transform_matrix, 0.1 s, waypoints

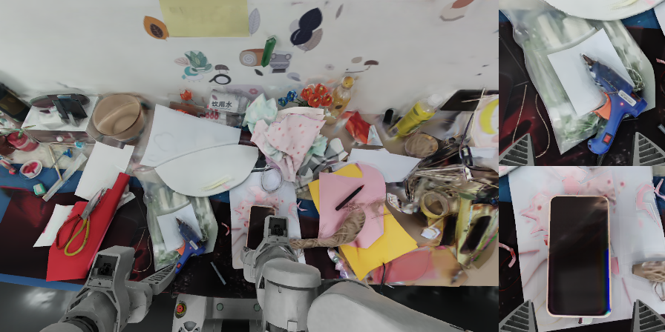R 491 -70 95, 20 3 -98, -7 -100 -4, 88. L 452 192 135, 35 -1 -94, -8 -100 -2, 88. Camera 459 -28 743, 39 0 -92, 3 -100 1
right matrix: 0.977 -0.070 0.199 0.491 -0.078 -0.997 0.029 -0.070 0.196 -0.044 -0.980 0.095; gripper: 0.088
left matrix: 0.933 -0.085 0.351 0.452 -0.088 -0.996 -0.007 0.192 0.350 -0.025 -0.936 0.135; gripper: 0.088

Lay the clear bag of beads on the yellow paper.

right matrix: 0.977 -0.070 0.200 0.491 -0.079 -0.996 0.036 -0.071 0.197 -0.051 -0.979 0.096; gripper: 0.087
left matrix: 0.933 -0.086 0.350 0.452 -0.089 -0.996 -0.007 0.192 0.350 -0.024 -0.937 0.135; gripper: 0.090
